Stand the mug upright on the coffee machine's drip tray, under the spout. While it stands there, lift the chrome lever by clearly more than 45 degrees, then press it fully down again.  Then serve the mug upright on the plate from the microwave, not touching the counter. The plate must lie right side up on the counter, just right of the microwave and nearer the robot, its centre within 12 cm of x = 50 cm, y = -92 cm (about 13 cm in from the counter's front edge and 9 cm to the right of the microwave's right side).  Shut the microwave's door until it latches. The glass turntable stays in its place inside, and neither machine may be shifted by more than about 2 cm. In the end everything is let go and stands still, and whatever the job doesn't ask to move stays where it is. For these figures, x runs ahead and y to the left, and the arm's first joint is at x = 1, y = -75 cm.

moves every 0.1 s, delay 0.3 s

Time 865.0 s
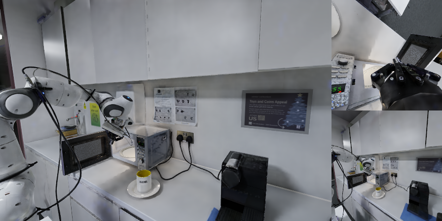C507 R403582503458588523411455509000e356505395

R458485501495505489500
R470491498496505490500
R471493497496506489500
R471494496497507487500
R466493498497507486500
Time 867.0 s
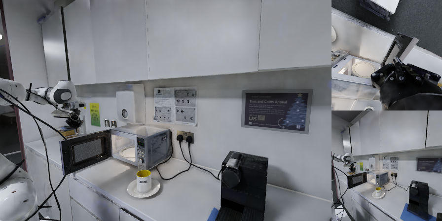C507 R344564510502598518403497524000e328509380

R472499536499503500500
R478499532
R480509530
R484518528
R488519523
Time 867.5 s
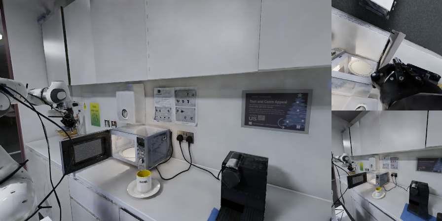C507 R332565518505598518403500525000e331508386

R494523516
R501521511
R506521507
R508521505
R507520503
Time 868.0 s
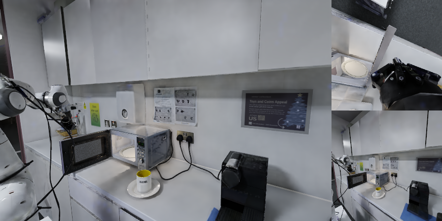C507 R325571524504598517403499525000e336507393

R506517503
R506514503
R506513503
R506512503
R506512503
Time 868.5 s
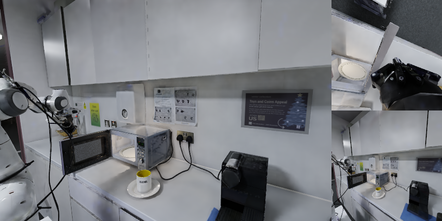C507 R325577525503599517403498525000e337507394

R505510503
R505507503
R504505503
R504503503
R504503503
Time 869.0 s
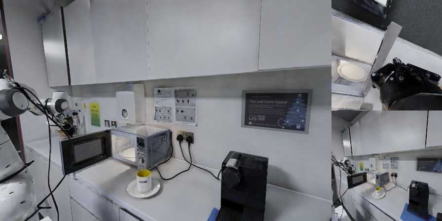C507 R326581524503599517403499525000e337507394

R504503503
R504503503
R503502503
R502501502
hold
hold
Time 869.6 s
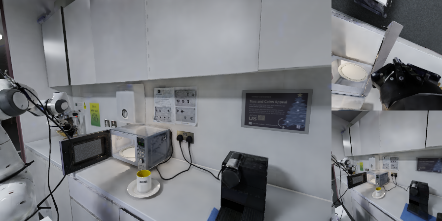C507 R327582525504598517404500527000e337507394

hold
R500498500
R500498500
R500498500
R500498500
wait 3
R508499493
R515500487
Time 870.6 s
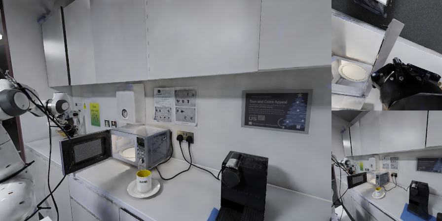C507 R327582525504598517404500527000e337507395

R523500481
R526501474
R531502468
R535501463
R536501463
R539501463
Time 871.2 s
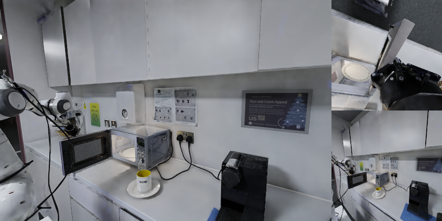C507 R333581523504598517404499528000e336507392

R540502464
R538502466
R539503469
R540503472
R538503475499498502500
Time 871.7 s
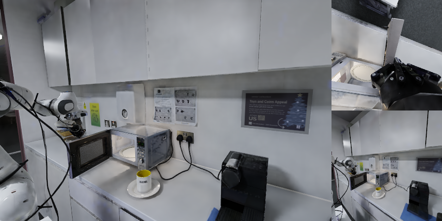C507 R348581514506598517404501529000e331508384

R540503478500498502500
R541503481500498502500
R541503483
R543503485503499500500
R546504487506500499500
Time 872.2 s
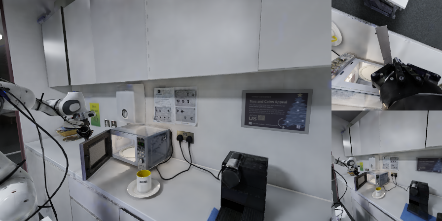C507 R364581508506598517404501529000e331508380

R545504488508501498500
R546505489510501497500
R546505491512502497500
R544505492512502497500
R545505494512502497500
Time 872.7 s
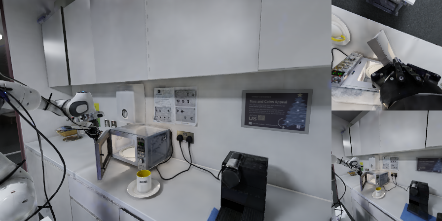C507 R381581505507597521405500532000e332508380

R545505497512502497500
R544504499512502497500
R544505504511503497500
R544506508511503497500
R543507511511502497500
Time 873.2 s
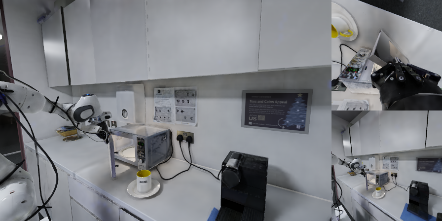C507 R399581504514593534407501536000e333508379

R544508514511502497500
R545509517510502497500
R542508517509502498500
R537508519507501499500
R533506522505500499500
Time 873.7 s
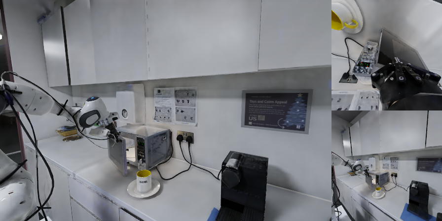C507 R414581507521587544409501541000e336507381

R523504519503499500500
R520503519
R519503518
R515502514
R515503513
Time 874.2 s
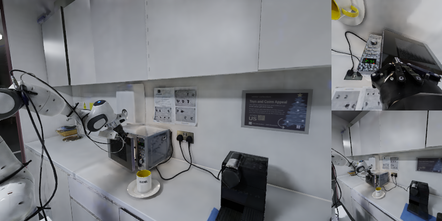C507 R427583512526582550411500545000e344505388

R514504513
R511504510
R511504510
R512504511
R513504513
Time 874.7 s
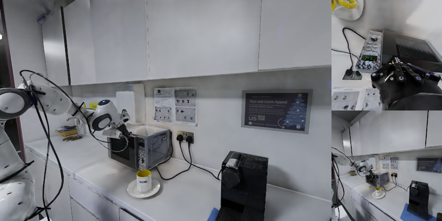C507 R431582517525582551411499545000e349505392

R514504514
R515504516
R516504517
R515504515
R513504513
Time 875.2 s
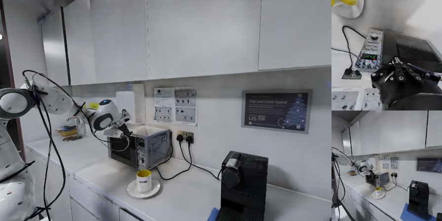C507 R432582518525582551410500544000e351505393

R511504511
R511503511
R511503511
R511503511
R511503511
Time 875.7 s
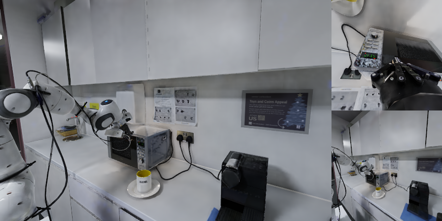C507 R433582519525583551410500543000e352505394

R511503511
R511503511
R511503511
R511503511
R511503511
R511503511
R511503511
R504502501
R497500491
R490497480501500500540
R483493470501500500540
R475489460501500500540
R469485453500499500540
R467484452500498501540
R469485454500498501540
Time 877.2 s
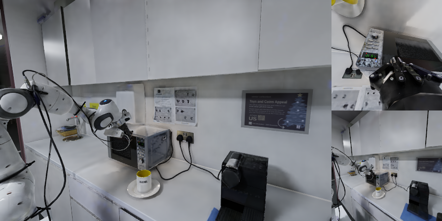C507 R432581517525582551410500544016e349505392

R473488460500498501540
R479495470499498501540
R482499475499498502534
R484501479499498502526
R486501481500498502517
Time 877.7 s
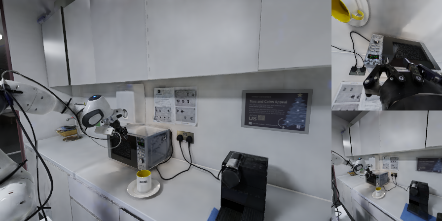C507 R424573505527581552411501545058e337506380

R487501483500498502509
R487501484500498503500
R487501484500498503500
R487501485500498503500
R487501485500498503500
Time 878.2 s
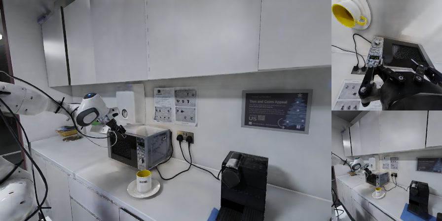C507 R421571500527581551411502545088e332508375

R488502488500498503500
R490503490501498503500
R491505492501498503500
R492506493500498503500
R493506494500498502500
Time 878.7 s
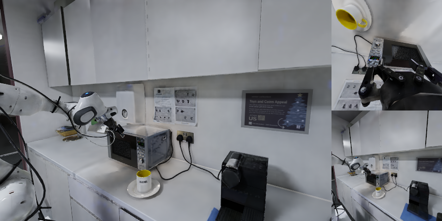C507 R420569497527582551411502545088e329509372

R493506495500498502500
R494505495
R495503496
R498501497
hold
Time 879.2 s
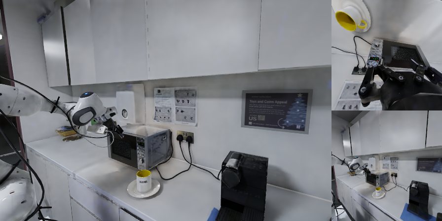C507 R418570496526582551410501544088e329510371

hold
hold
hold
hold
hold
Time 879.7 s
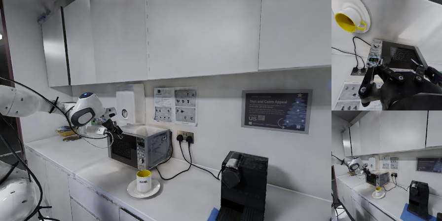C507 R417571495525582552410500543088e328510370

hold
hold
hold
hold
hold
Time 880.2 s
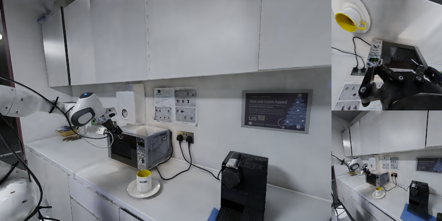C507 R417571495525582552410500543088e328510370

hold
hold
hold
hold
hold
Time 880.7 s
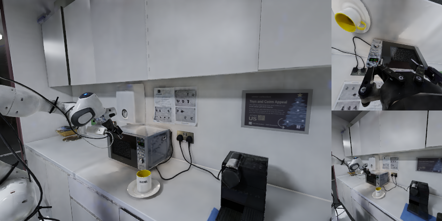C507 R417571495525582552410500543088e328510370

done
